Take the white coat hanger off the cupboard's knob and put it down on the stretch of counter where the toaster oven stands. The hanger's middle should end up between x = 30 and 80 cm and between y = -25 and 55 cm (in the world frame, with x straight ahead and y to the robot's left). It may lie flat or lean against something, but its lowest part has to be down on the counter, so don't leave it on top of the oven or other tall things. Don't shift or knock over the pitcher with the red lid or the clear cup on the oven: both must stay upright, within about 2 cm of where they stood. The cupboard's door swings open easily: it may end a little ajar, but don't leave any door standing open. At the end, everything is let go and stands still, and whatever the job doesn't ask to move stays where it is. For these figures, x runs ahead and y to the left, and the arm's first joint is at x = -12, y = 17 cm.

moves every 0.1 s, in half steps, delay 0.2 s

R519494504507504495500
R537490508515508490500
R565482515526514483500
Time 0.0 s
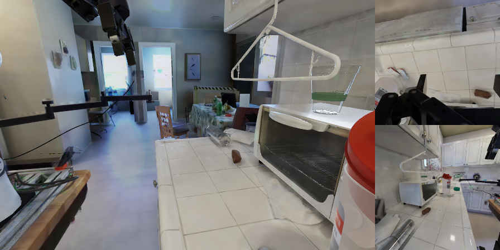C515 R463492371522596483499518598088e340420328

R584478518535520479500
R571482513531518483500
R574482512531520483500
R581480516534520481500
R567484516528518484500
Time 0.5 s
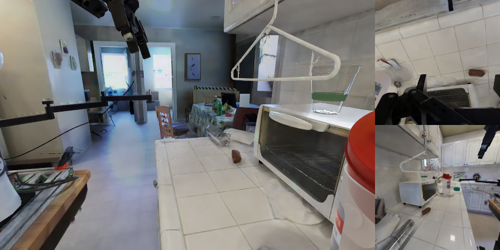C515 R473488373531595494508503600088e342419329

R572482516531518483500
R580478518533520480500
R565482515529516482500
R574480512532518481500
R580478514534520481500
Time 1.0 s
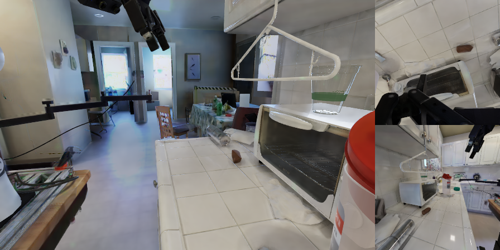C515 R486484377543590507517484597088e346416331

R567482511528518484500
R575482511531518483500
R582478515533520480500
R569480512528518484500
R575482513531518483500
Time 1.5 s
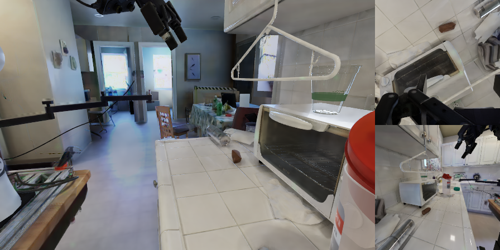C515 R498481379554582518524465591088e352413332

R583478516534520481500
R570478515528516484500
R575480518531516483500
R584474523534518481500
R572474523531514483500
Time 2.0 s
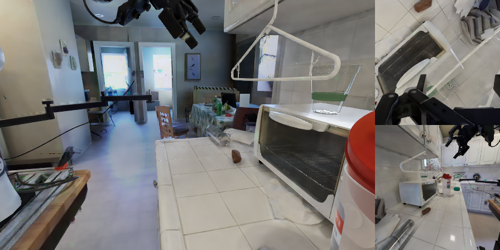C515 R511477380566571525528447580088e362409332

R577476523530514485500
R578476522530514485500
R578474522530516485500
R559482518520512489500
R554484515518510489500
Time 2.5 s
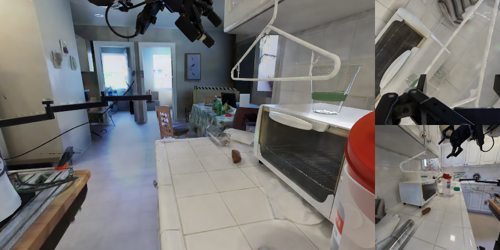C515 R522473383576558530527431567088e374405330

R548482514518508489500
R544480512518508489500
R541482510514508492500
R538484510511508493500
R535482511511506493500
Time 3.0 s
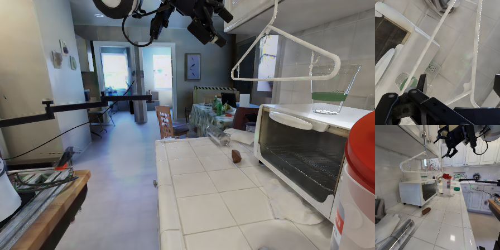C515 R530472385581551531526423558088e386404328

R533482510511506493500
R533484510511506493500
R528486507508506493500
R524486507506504494500
R518488506503502495500
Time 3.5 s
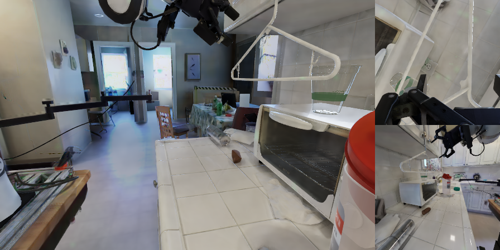C515 R534471385583547531526419552088e391404328

R515486506
R513488505
R511488504
R510490503
R508494502
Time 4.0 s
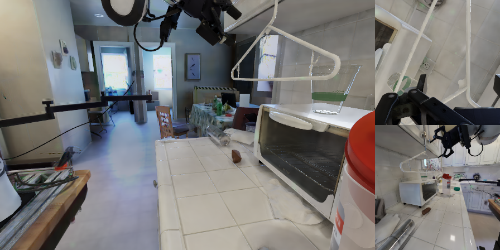C515 R535470386584545531526418551088e393404329

R503498502
hold
hold
hold
hold
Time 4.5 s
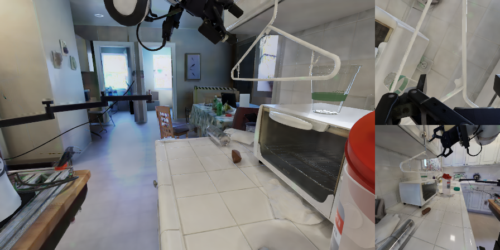C515 R537469386585544531525417550088e394404329

hold
R516502509500500500460
R532504521500500500460
R553508533500500500460
R563512539500500500461
R564516537500500500471
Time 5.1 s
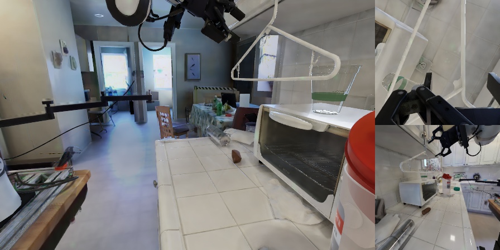C515 R538469388585544531524417550069e395404330

R555514529500502500482
R548514521500502500492
R539510516
R534508513
R529508510
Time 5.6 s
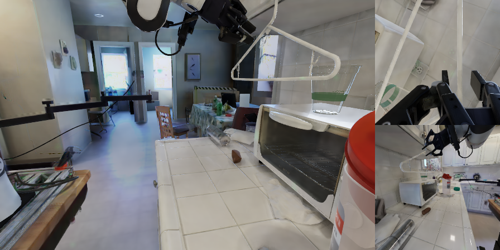C515 R547472393584544531524417550036e404405337

R526506508
R523506509
R523506509
R521506508
R516504505
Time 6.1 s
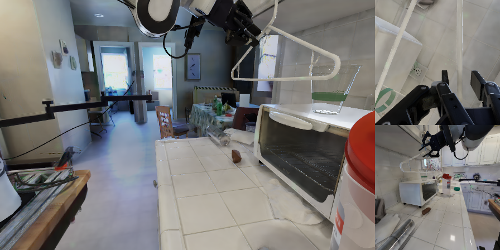C515 R551473395584544531524417550036e408406340

R512502500
R508500498
R505500496
R505500496
R504500498
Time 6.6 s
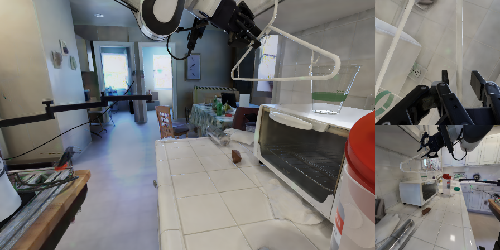C515 R553474396584544531524417550036e410407342

R504500498
hold
hold
hold
hold
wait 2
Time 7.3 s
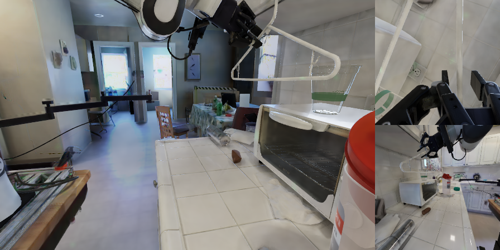C515 R554474396585544531525417550036e410407342

hold
R499500502500500500464
R499500502500500500464
R499500502500500500467
R499500502500500500477
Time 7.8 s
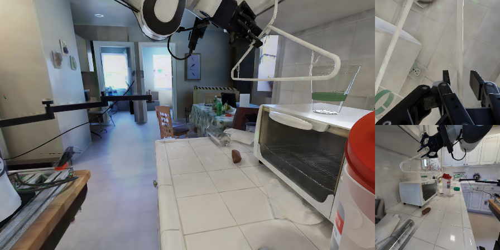C515 R554474396585544531525417550028e410407342

R497500501500500500487
R498500499499500502492
R498500499499500502492
R498500499499500502492
hold
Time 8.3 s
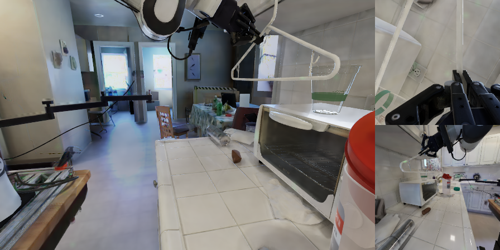C515 R554474396585543531525417550007e410407342

hold
hold
hold
R499486497
R499470497
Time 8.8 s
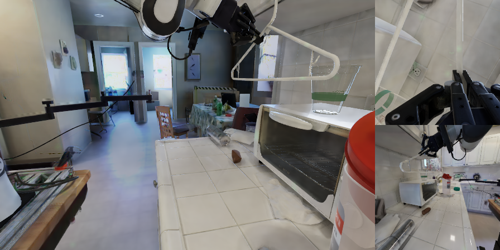C515 R554474396585543530525417550007e410407342

R499448497
R495432497
R494430499
R491436499
R493458496
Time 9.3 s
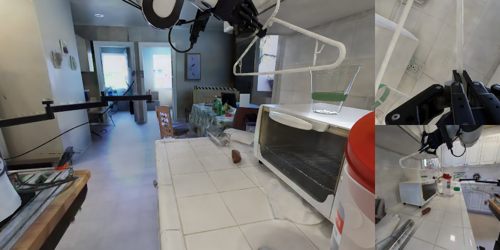C515 R555468395585544529525417550007e408406341

R496478495
R499494495
R499500495
R500500496
R500500496
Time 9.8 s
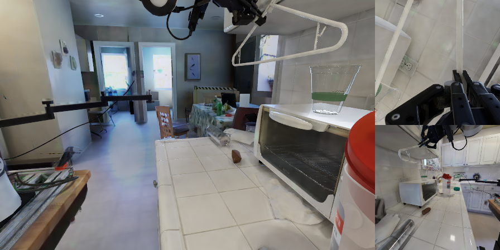C515 R554461395584544531525417550007e405406339

R500498496
hold
hold
hold
hold
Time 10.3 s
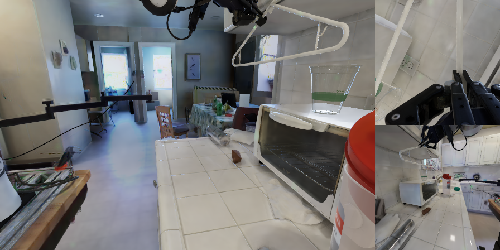C515 R554462395584544530525417550007e404406339

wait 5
R475502495
R450502490
R422506483
R400506477
R396508472497500501493
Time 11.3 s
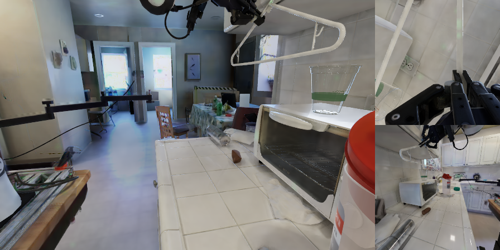C515 R552462395584545531525417550007e402405339

R398526469496502507493
R403544467495502513493
R411560470493502517493
R429578471491502523493
R443590472491502527493
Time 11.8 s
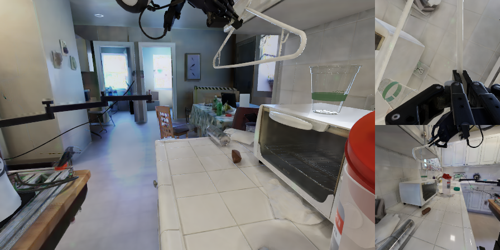C515 R536465393581549532529419551007e389404337

R452596475493504533493
R469570478496506523493
R473568480495506525493
R472574481496506528493
R466586483495506532493
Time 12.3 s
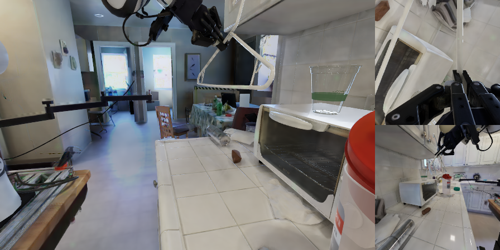C515 R526480391572563530541427555007e381405342

R476564482496506523493
R475568483496506523493
R474574485495506525493
R471588486494506531493
R482570487494506522493
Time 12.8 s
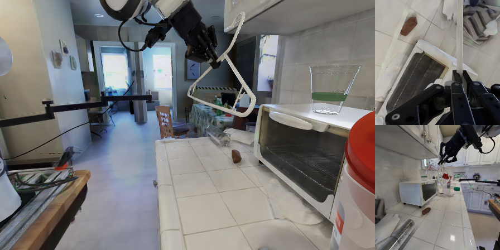C515 R521493390560575528552437558007e381405345

R486574488495508525493
R485580489494508527493
R483592490493506533493
R486598492493506535493
R491602495493506535493
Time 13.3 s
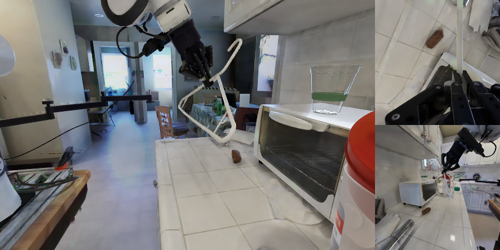C515 R516507389547585525561449560007e385405346

R498598499494506534493
R503598502496506535493
R509600505497506537493
R512596507497506537493
R517598510497508537493
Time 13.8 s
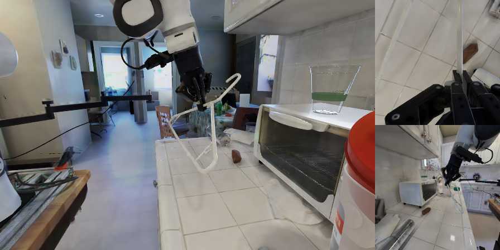C515 R511525387527594518570468563007e398406345

R523602513497508537493
R524600514496508535493
R528606511495506536493
R528610511494506538493
R527610513493506535493
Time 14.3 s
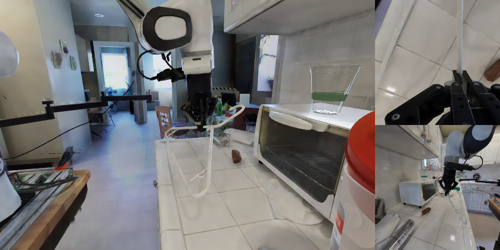C515 R511541386506599514576487564007e419410337

R527606513493506528493
R524598511492506521493
R518586508494506515493
R516572505491506511493
R512558503492504507493
